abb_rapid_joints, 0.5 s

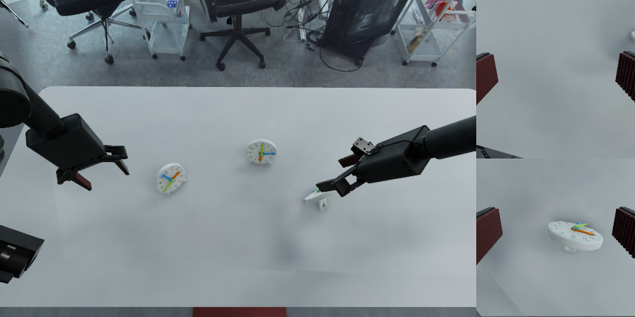R joints -58 67 109 -119 61 125 5, 451 -199 184, 18 35 -92, 70 -70 -13, 86. L joints 34 75 -82 -90 -47 131 -78, 461 349 128, -4 -4 -100, 43 -90 2, 86. Camera 208 24 740, 46 -1 -89, 0 -100 1
T_ROB_R: MoveAbsJ [-58.4,67.1,108.6,-119.4,61.5,125.2,5.4], vmax, fine, tool0;
T_ROB_R: g_MoveTo 85.6;
T_ROB_L: MoveAbsJ [34.2,75.4,-81.7,-89.9,-47.2,131.0,-78.2], vmax, fine, tool0;
T_ROB_L: g_MoveTo 85.6;

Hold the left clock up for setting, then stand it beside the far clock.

T_ROB_R: MoveAbsJ [-49.8,73.8,96.6,-109.9,62.3,110.2,-16.7], vmax, fine, tool0;
T_ROB_L: MoveAbsJ [23.5,81.9,-78.5,-70.8,-41.7,124.1,-89.6], vmax, fine, tool0;
